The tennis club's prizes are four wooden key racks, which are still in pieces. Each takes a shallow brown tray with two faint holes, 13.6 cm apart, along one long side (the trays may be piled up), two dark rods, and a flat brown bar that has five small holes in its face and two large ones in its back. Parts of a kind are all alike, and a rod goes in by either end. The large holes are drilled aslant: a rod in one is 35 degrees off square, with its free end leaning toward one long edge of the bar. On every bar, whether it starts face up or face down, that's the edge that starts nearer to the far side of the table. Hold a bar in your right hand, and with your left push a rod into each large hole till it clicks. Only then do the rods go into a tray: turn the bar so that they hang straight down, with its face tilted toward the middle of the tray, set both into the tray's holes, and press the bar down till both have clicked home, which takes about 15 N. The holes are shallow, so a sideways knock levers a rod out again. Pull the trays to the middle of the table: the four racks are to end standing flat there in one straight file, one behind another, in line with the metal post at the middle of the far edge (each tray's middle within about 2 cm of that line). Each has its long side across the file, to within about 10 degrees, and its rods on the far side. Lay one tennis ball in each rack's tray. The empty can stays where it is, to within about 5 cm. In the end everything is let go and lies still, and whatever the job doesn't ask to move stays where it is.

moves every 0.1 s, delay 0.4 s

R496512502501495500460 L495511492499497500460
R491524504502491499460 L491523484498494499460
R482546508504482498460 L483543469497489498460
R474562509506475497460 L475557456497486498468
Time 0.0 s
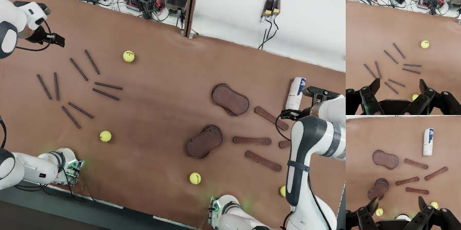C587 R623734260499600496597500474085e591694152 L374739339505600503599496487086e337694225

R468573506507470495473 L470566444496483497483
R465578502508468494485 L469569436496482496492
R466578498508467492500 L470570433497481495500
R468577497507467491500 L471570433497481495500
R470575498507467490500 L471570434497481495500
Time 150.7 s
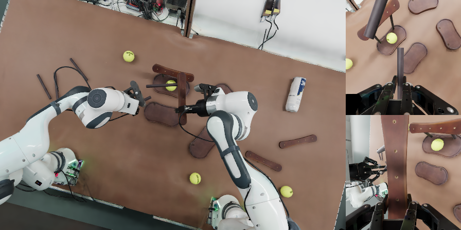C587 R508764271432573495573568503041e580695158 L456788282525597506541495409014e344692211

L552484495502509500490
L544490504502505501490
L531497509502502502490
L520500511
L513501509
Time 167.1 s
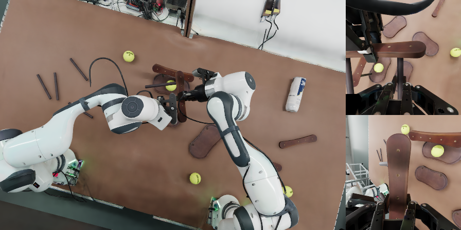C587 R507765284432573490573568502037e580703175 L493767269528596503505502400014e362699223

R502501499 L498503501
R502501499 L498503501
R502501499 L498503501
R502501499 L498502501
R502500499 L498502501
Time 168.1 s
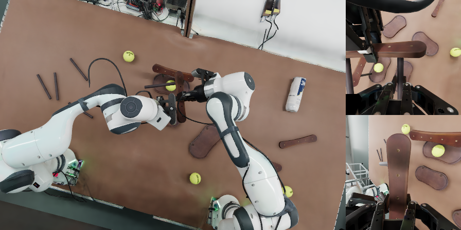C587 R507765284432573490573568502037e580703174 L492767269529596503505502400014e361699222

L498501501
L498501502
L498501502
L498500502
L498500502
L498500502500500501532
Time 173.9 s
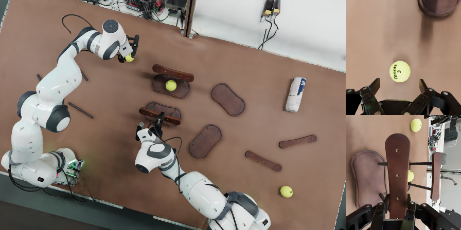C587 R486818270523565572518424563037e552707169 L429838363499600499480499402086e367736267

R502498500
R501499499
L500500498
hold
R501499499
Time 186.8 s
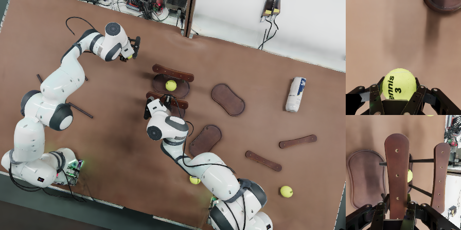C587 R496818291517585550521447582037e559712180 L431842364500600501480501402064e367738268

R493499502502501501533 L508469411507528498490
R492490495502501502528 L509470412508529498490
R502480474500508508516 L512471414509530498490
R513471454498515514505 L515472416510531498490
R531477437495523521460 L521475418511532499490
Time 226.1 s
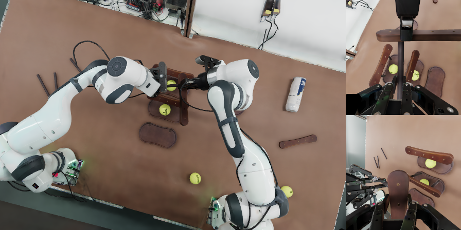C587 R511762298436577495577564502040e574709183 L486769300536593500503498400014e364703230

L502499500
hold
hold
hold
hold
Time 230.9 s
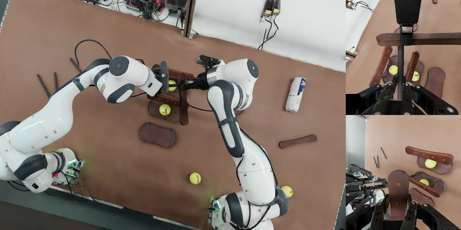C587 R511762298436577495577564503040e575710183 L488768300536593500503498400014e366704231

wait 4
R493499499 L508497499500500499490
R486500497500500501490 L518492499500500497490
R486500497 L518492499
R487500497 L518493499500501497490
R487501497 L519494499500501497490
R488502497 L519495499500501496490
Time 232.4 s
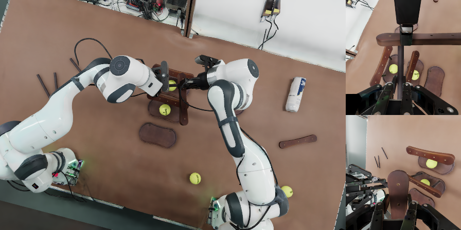C587 R511761298436576495576564503040e575710183 L487767300534594500503498400014e366704231

R482512469 L504504506500499499490
R487509454500501503500 L502505506
R493504441500501503500 L500505507500499500490
R498499432 L500505509
R501496426 L500504510
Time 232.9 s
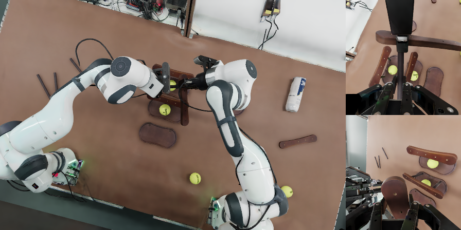C587 R509763298435576495576565503046e574709182 L489766299535594499502498400014e366704231

R504496432500501501500 L500504511
R505497440 L500504511
R506500454 L500504511
R505503465 L499504511
R503505475 L500503509
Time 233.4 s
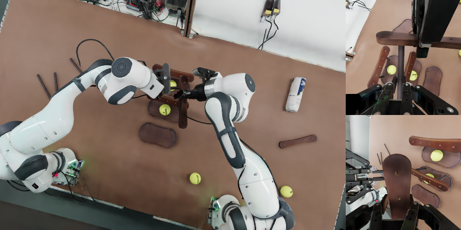C587 R507764287432573495573568503046e576702173 L489767297534594498501498400014e367704231

R501506482 L500501506
R501507485501501500460 L501499502
R502507486501501500460 L501498500
R502507486501501499460 L500498499
R502506485500501499461 L501498498
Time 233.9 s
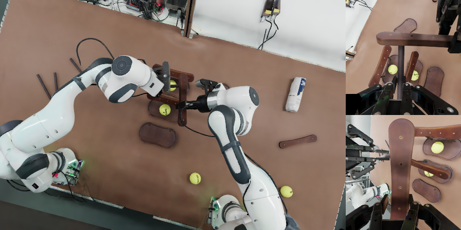C587 R509762275431573495573569502046e578697161 L489768300534594499503498400014e367705232

R502505485500501499461 L501498498
R502505485500501499461 L501498498
R502505485 L501498498
R502506485 L501498498
R502506485
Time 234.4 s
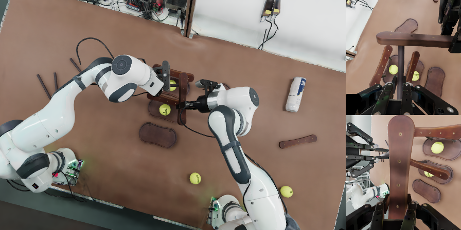C587 R509762275431572496572569503039e579696161 L489768301534594499503498400014e367705232

R501507486
R500507488 L497501501
R499507491 L496501503
R499506493 L495501505
R498506494 L495501506
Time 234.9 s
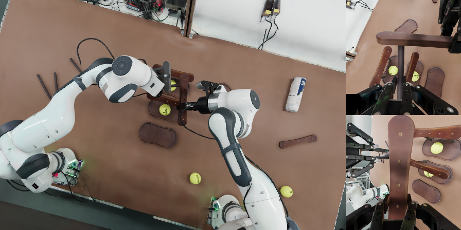C587 R510762274431573497573569503039e579696159 L490767300535594499502498400014e367705232

R498506494498498500490 L495501506
R498506494498498500490 L495501506
R494506494498498500490 L495501506
R490505494497498500490 L495500506
R488506494497498500514 L495500506
R487507493497498500506 L495500506
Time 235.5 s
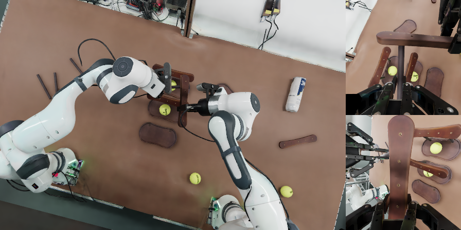C587 R510763272431573499573569503039e579695157 L490767299535594499502498400014e368705231

R487508492497498500506 L496500506
R487508491497498500500 L496500505
R492505495
R497502498 L501500494
R501498499 L502500492
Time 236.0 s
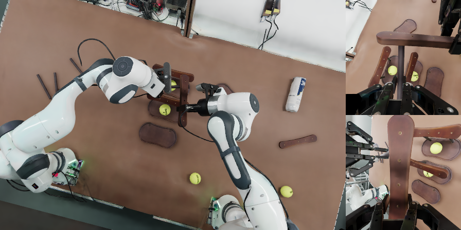C587 R509764272432573498573568503045e579695157 L489768300535594499502498400014e367705232

R502497499 L502500492
R503496500 L501500494
R503495501 L501500495
R504495503 L500501497
R504496504 L499501498
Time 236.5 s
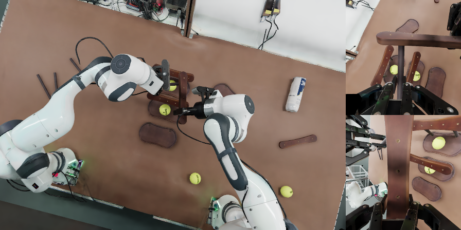C587 R506766268432573496573568504045e579695156 L488768302535594500504498400014e367705232

R504497505 L498501499
R503498505 L498501499
R504500506499501501460 L498501499
R506501506499501501460 L498501499
R505501505499501501460
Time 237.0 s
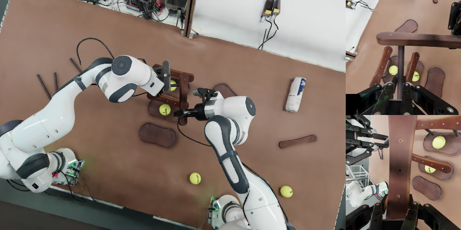C587 R507764267432573496573568504045e579694154 L489767300535594499503498400014e367705232

R505501505499501500460
R505501505499501500460
R505500506499501500460
R505500506
R505500506
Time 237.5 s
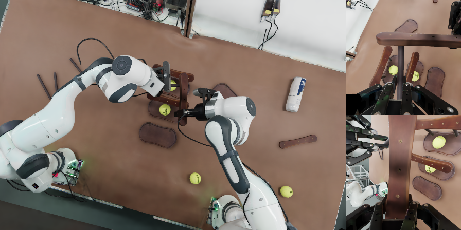C587 R507764267431573496573569503043e579694154 L489768300535594499503498400014e367705232

R504500505
R503500505
R502500505
R501500505
R501500504
R499500504
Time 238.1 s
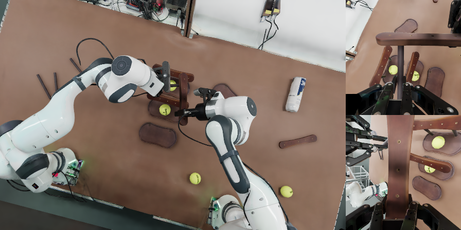C587 R508764267431573496573569503042e580694154 L489768300535594499503498400014e367705232

R499500504
R498500504
R499501504
R499501504
R499501503
R499501502
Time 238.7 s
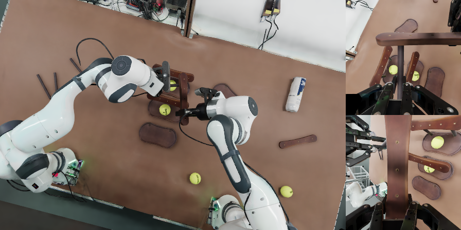C587 R509764267431573496573569502042e580694154 L489768300535594499503498400014e367705232

L502500498
L502500498
L502500498
R498499501 L502500498
R496497501 L502500498
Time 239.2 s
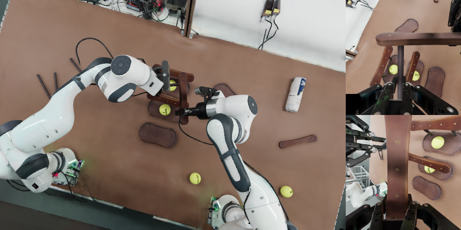C587 R508764268431573496573569502042e579694155 L488768301534594500503498400014e367705232

R495499501501500500514 L502500498
R493500501501500500507 L502500498
R492502502501500500507 L502499498
R491503503 L502500498
R491502502 L499500503
R491500501 L496500507
R493497501 L496500508
R494495500 L496500507
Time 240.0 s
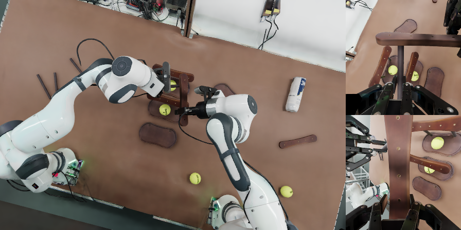C587 R508764269431573496573569501050e579695155 L489768299535594499503498400014e367705231

R496494499 L497500505
R497494498 L499500504
R498494496 L500500502
R498495495
R498496494
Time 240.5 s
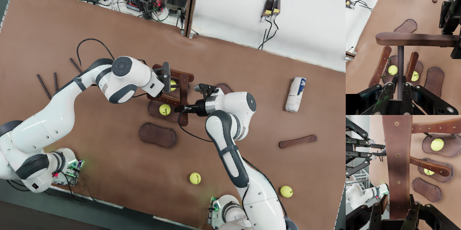C587 R508765271431573496573569501049e579695158 L489768299534594499503498400014e367705231

R497497493
R498498492500498500460
R498499492500498500460
R498499492500498500460
R498499492500498500460
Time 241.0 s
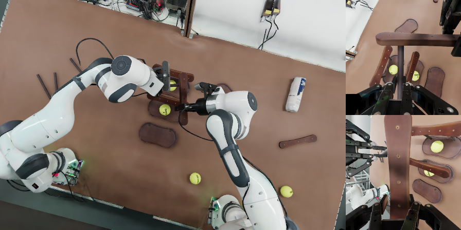C587 R508764273431573497573569501049e579696158 L489768300534594499503498400014e367705232

R498499492500498500461
R498499492500498500461
R498499492
R499499492
R499499493
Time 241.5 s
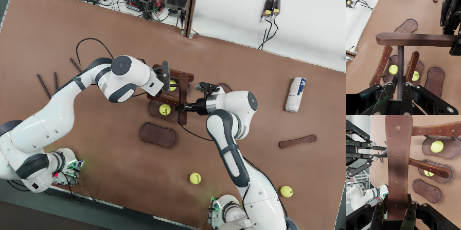C587 R508764273431573497573569501039e579696158 L488768300534594499503498400014e367705232

R499499493 L502499501
R499499494 L502499501
R499499494 L502499501
R499499494 L502499501
R499499494 L502499501
R499500494 L502500501
R498500494
R498500494
R498500495 L501500501500500499532
R498500495 L501500502500500499532
R498500495 L501500502500500499532
L501501501500500500521
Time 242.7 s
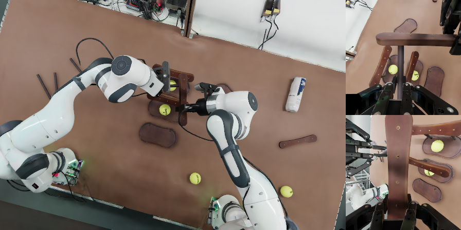C587 R508764272431572497572569502039e579695158 L488768300534594499502498400014e367705232

R503500503 L500503500500500500509
R505501504 L500504500
R505501505 L500504500
R505502505 L499503500
R504501505 L499503500
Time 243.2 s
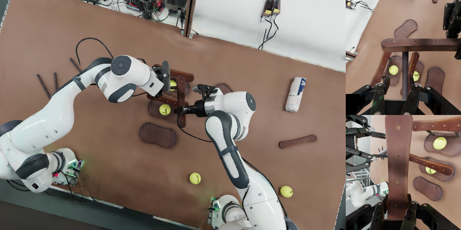C587 R506764270431572494572569503039e579695158 L489767300535594499502499400046e367705232

R502501503
hold
hold
L491490499
L483480499
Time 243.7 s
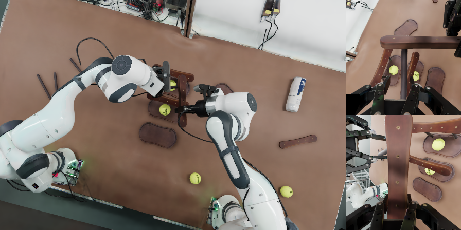C587 R508764271431572496572569502039e579695157 L489767300535594499502498400046e367705232

L463463501
L445449501500502501500
L425461506500506504491
L413478511501509506491
L410507518500512508491
L413528522499513508500
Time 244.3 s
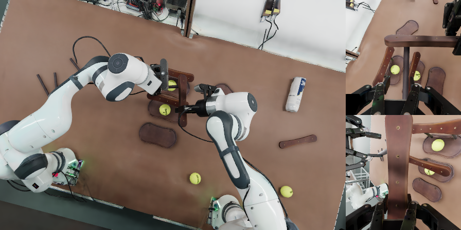C587 R508764271431572496572569502039e579695157 L486763302535594500503499400046e365703231

L418541525498514509500
L422545526498515509500
L424545526498515509500
L425543525498515509500
L425543525499515508500
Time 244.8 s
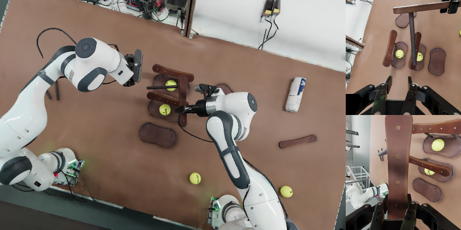C587 R508764271431572496572569502039e579695157 L457759312528596499490502401037e353697227

L425544526499515509500
L424547525501516509500
L423549525502516509500
L422550523504516508500
L421550521505516507500
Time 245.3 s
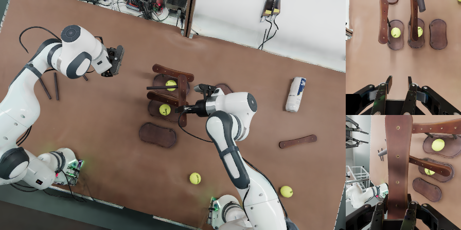C587 R508764271431572496572569503039e579695157 L429777323519598492471498404037e349697230

L420550518505516506500
L419550515506516506500
L419550513506517506500
L420550511507517506500
L421551511506517506500
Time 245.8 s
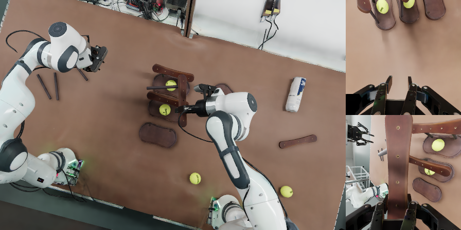C587 R508764271431572496572569503039e579695157 L402796333512599491453498412037e346698234

L422553511506517506500
L425555512505517507500
L429558514504516507500
L444557512502513507500
L458556511501511506500
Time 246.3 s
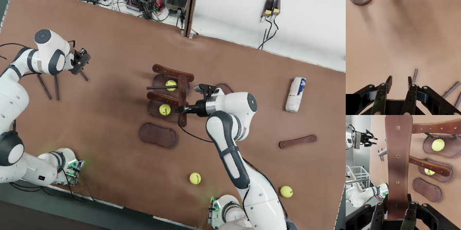C587 R508764271431572496572569503039e579695157 L373816338508600496436502423037e341698236

L475545508501508506500
L486535506500506505500
L493518504500504504500
L496506504500503503500
L497498505501503503500
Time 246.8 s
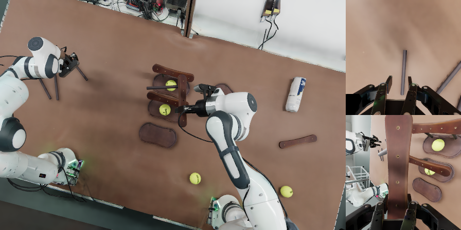C587 R508764271431572496572569503039e579695157 L351837342503600500425502434037e340703245

L497495505501502502500
L497495504501502502500
L497495503500502502500
L497496503500502502500
L497497501
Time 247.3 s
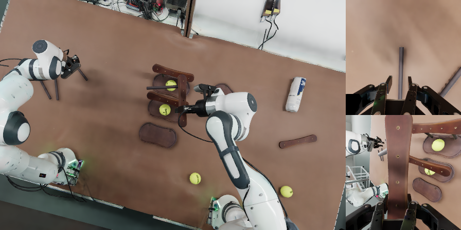C587 R508764271431572496572569503039e579695157 L349845342502600500424501435037e341706250

L498498499
L498499498
L499499497
L499499498
hold
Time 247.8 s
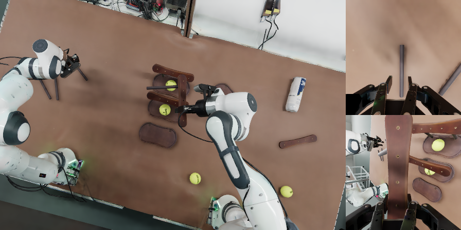C587 R508764271431572496572569503039e579695157 L349844344500600501422501437037e341706250

hold
hold
L501504499
L501510499
L502518498
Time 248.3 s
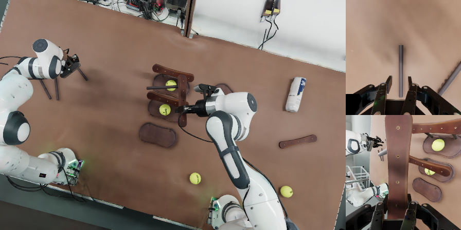C587 R508764271431572496572569503039e579695157 L348844343500600500422500437037e341706250

L503527497
L504533497
L505536498
L505534499
L505530500
L504525500
L504521501
